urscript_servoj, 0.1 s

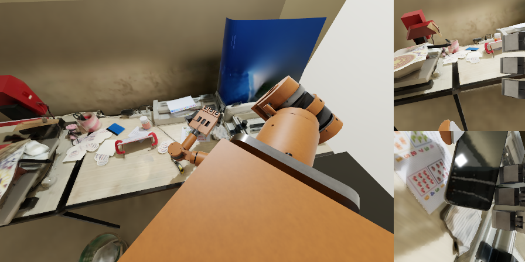R joints 113 -88 -113 -69 -93 108 90, 430 -552 134, 26 -13 -96, 71 70 9, 66, tips -131 -42 140, -178 -129 127, -149 -154 125, -118 -174 116. L joints -93 -42 -107 86 -116 -123 -20, 431 435 221, 93 2 -38, 14 -95 29, 87, tips -133 49 137, -180 148 125, -155 177 124, -127 200 113. Torso joints 599. Base. Head -52 48. Camera 66 -48 783, 41 -51 -76, -78 -62 0
servoj([1.9787, -1.5284, -1.9778, -1.2070, -1.6242, 1.8823, 1.5674]) # right
rq_move(108) # right
set_thumb([-0.131, -0.042, 0.140]) # right
set_index([-0.178, -0.129, 0.127]) # right
set_middle([-0.149, -0.154, 0.125]) # right
set_ring([-0.118, -0.174, 0.116]) # right
servoj([-1.6315, -0.7261, -1.8669, 1.5017, -2.0242, -2.1445, -0.3447]) # left
rq_move(71) # left
set_thumb([-0.133, 0.049, 0.137]) # left
set_index([-0.180, 0.148, 0.125]) # left
set_middle([-0.155, 0.177, 0.124]) # left
set_ring([-0.127, 0.200, 0.113]) # left
set_torso([0.599])
set_base([0.000, 0.000, 0.0000])
set_head([-0.9019, 0.8390])

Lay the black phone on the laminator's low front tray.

servoj([1.9537, -1.3314, -2.1281, -1.2712, -1.5432, 1.6847, 1.6918]) # right
rq_move(111) # right
set_index([-0.179, -0.129, 0.126]) # right
rq_move(73) # left
set_thumb([-0.133, 0.049, 0.136]) # left
set_index([-0.181, 0.149, 0.125]) # left
set_ring([-0.127, 0.201, 0.113]) # left
set_base([0.000, 0.000, -0.0005])
